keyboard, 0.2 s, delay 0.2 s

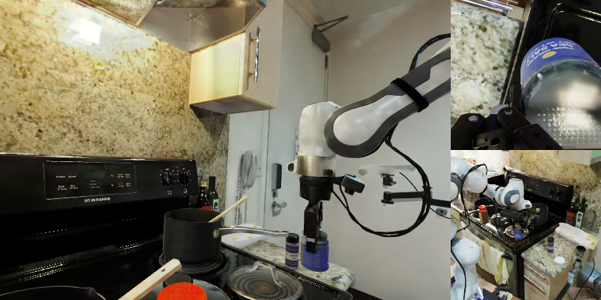R 226 203 570, 1 100 2, -46 2 -89, 65. Camera 360, 0 -3 100, 100 -5 0

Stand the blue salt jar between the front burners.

> a19 r4 s21 x40
